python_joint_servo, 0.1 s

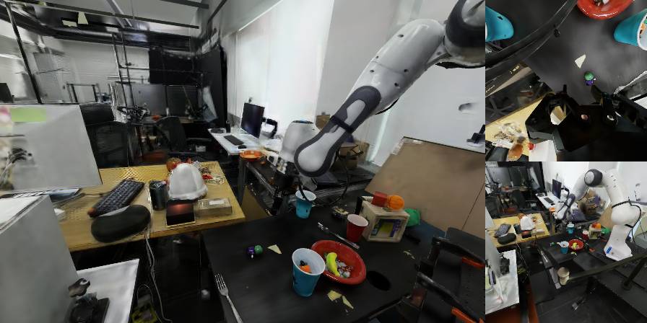R joints -8 45 13 -110 -13 162 -22, 639 85 168, 13 9 -99, -56 83 0, 61. Camera 247 601 602, 70 -61 -36, -65 -76 4
arm.servo_j([-0.136, 0.782, 0.231, -1.925, -0.233, 2.825, -0.379])
arm.gripper.move(0.061)

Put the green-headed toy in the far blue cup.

arm.servo_j([-0.022, 0.945, 0.217, -1.739, -0.320, 2.689, -0.465])
arm.gripper.move(0.060)
